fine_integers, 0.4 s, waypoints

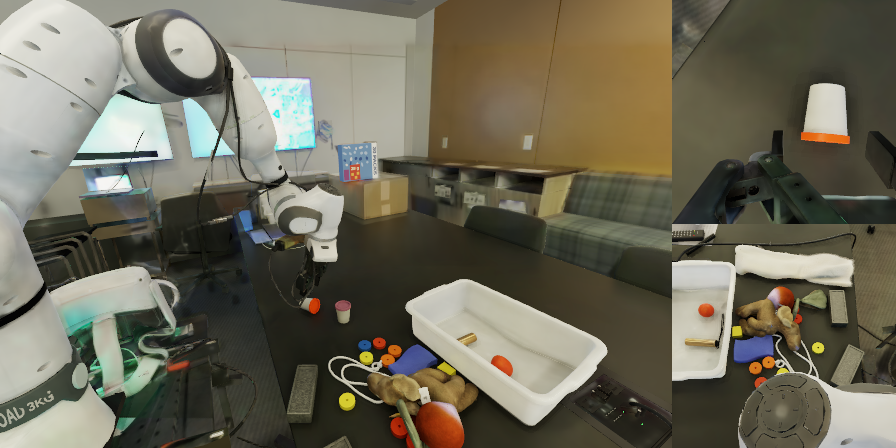R 492 312 99, -16 29 -94, 82 57 4, 60. Camera 277 -432 553, 38 88 -30, 91 -41 -5
49203,31214,9880,-13193,-25261,-2716,5975

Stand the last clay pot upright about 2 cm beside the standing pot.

50155,31668,8103,-13966,-24488,-2932,5971
